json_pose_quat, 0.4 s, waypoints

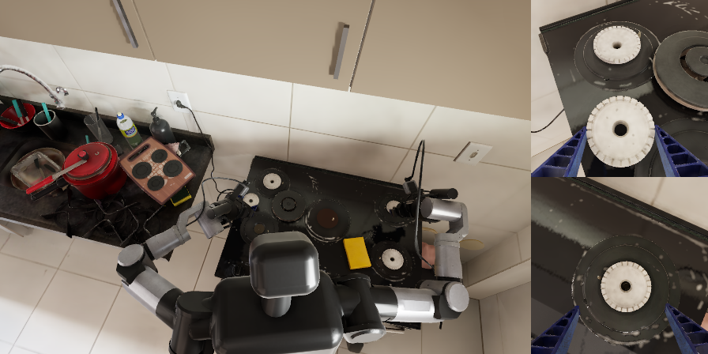R 376 -555 60, 53 7 -85, 13 -99 0, 85. L 482 48 45, 55 -55 -63, -71 -70 -1, 68. Camera -141 22 1251, 52 -4 -85, -10 -99 -2
{"right": {"position": [0.376, -0.555, 0.060], "rotation": [0.018, -0.959, -0.065, -0.276], "gripper": 0.085}, "left": {"position": [0.482, 0.048, 0.045], "rotation": [0.164, 0.832, -0.351, 0.397], "gripper": 0.068}}

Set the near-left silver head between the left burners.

{"right": {"position": [0.389, -0.559, 0.058], "rotation": [0.017, -0.959, -0.063, -0.276], "gripper": 0.084}, "left": {"position": [0.494, 0.050, 0.043], "rotation": [0.164, 0.832, -0.349, 0.399], "gripper": 0.053}}
